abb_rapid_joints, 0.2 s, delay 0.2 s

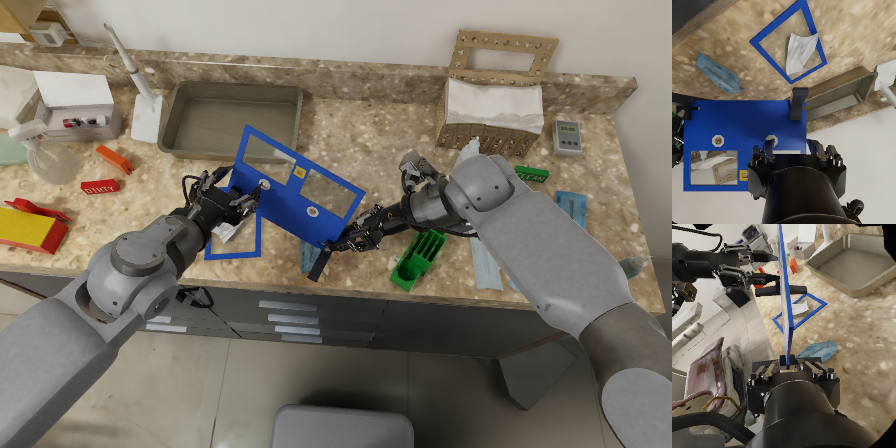R joints -96 -73 55 84 126 -24 -63, 478 54 104, -10 75 -65, 87 -25 -42, 28. L joints 62 40 -51 -116 54 -28 11, 557 217 194, 84 -22 -50, 37 90 23, 59. Camera 176 24 821, 43 3 -90, 8 -100 0
T_ROB_R: MoveAbsJ [-95.9,-73.4,54.6,83.7,126.3,-24.4,-62.8], vmax, fine, tool0;
T_ROB_R: g_MoveTo 28.0;
T_ROB_L: MoveAbsJ [62.4,39.5,-50.5,-115.6,53.7,-28.4,11.3], vmax, fine, tool0;
T_ROB_L: g_MoveTo 59.1;

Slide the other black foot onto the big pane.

T_ROB_R: MoveAbsJ [-96.5,-74.4,55.3,82.4,127.1,-25.0,-62.6], vmax, fine, tool0;
T_ROB_R: g_MoveTo 0.0;
T_ROB_L: MoveAbsJ [62.4,39.5,-50.5,-115.7,53.7,-28.5,11.4], vmax, fine, tool0;
T_ROB_L: g_MoveTo 18.3;
